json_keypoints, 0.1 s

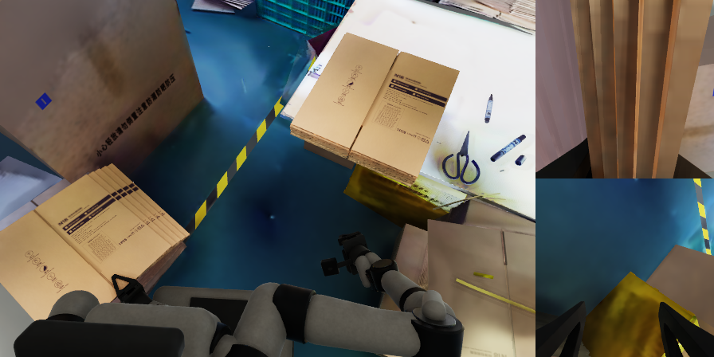R 313 -381 342, 52 25 -82, 74 35 58, 57. L 180 313 301, 58 82 1, 19 -14 97, 28. Camera 3 -196 1415, 44 5 -90, 6 -100 -3
{"right": {"points": [250.8, -411.3, 440.1, 284.8, -394.4, 320.0, 341.6, -367.9, 364.4]}, "left": {"points": [110.4, 215.3, 299.9, 184.2, 309.8, 324.6, 175.2, 316.7, 277.6]}}

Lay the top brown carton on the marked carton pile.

{"right": {"points": [249.0, -411.0, 439.0, 282.0, -393.9, 318.6, 339.7, -367.4, 363.0]}, "left": {"points": [100.1, 220.2, 293.9, 171.3, 316.8, 303.3, 166.9, 319.8, 284.0]}}
